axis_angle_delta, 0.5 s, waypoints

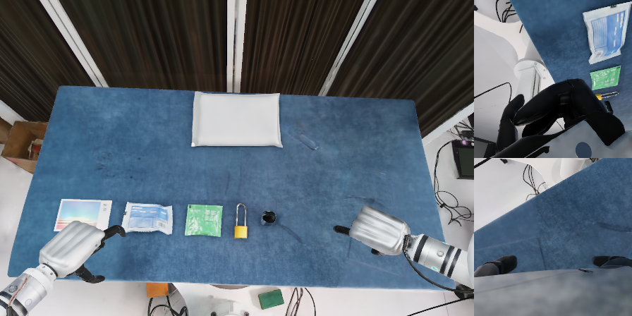R 317 -275 123, -23 13 -97, 48 88 0, 87, tips -22 77 135, -30 149 143, -33 83 89, -45 83 72, -61 80 64. L 254 292 159, -15 -48 -87, 95 -32 1, 87, tips 4 77 138, 15 150 145, 23 84 90, 37 81 75, 53 79 68. Camera 199 32 885, 39 -1 -92, 4 -100 3

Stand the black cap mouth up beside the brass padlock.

done
